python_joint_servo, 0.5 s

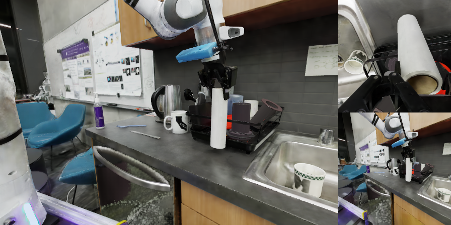R joints -29 -2 -21 -123 6 137 -19, 397 -450 336, 22 -15 -96, 57 82 0, 51. Camera -178 -491 394, 91 36 -19, 36 -93 -3
arm.servo_j([-0.503, -0.029, -0.368, -2.140, 0.102, 2.383, -0.330])
arm.gripper.move(0.051)

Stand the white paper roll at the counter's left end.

arm.servo_j([-0.501, -0.042, -0.366, -2.139, 0.080, 2.369, -0.299])
arm.gripper.move(0.012)
